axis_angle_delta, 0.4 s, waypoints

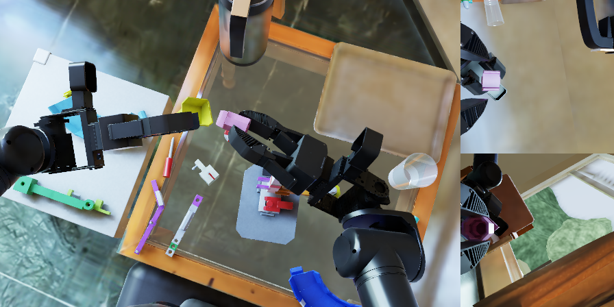R 359 61 311, 19 97 18, 87 -8 -50, 29. L 345 139 303, 42 -89 17, -26 6 96, 47. Camera 172 16 1086, 18 6 -98, 31 -95 0

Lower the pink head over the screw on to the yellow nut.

right rotation: 0.65 0.76 -0.07 0.1; gripper: 0.0
left position: 1.6 -3.5 0.9; rotation: -0.98 -0.17 -0.13 0.5; gripper: 4.8
